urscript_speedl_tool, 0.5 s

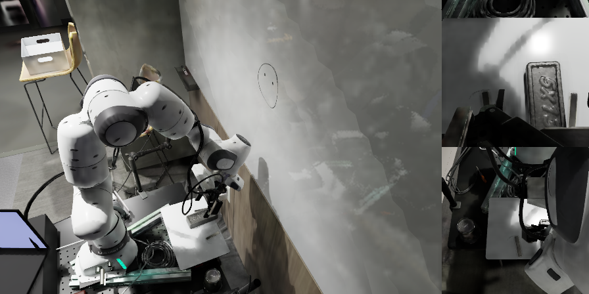R -81 968 702, -47 85 -25, -42 3 91, 89. Camera 1107, 0 67 74, 100 0 0

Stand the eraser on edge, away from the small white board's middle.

speedl(in_tool([-0.017, 0.000, 0.028, 0.01, 0.06, -0.01]), a=5)
rq_move(1)
